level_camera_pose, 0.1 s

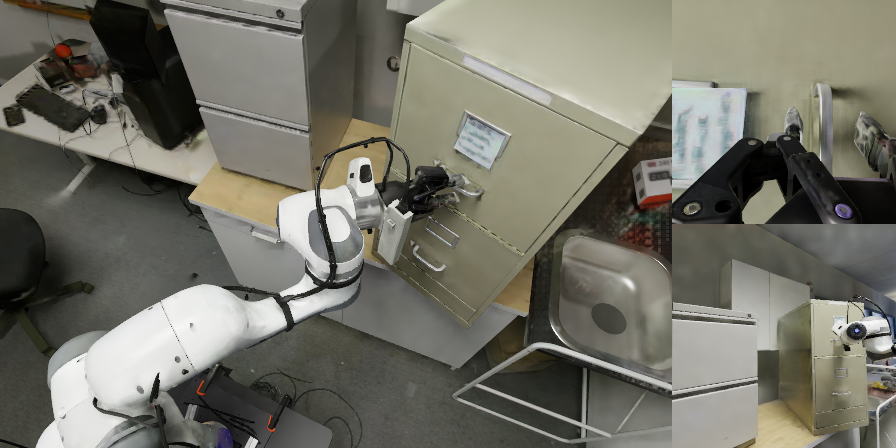R 236 567 469, 96 8 28, -6 100 -7, 38. Camera 1103, 0 83 56, 100 0 0
R559642367596508528494600493038

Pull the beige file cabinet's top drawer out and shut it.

hold
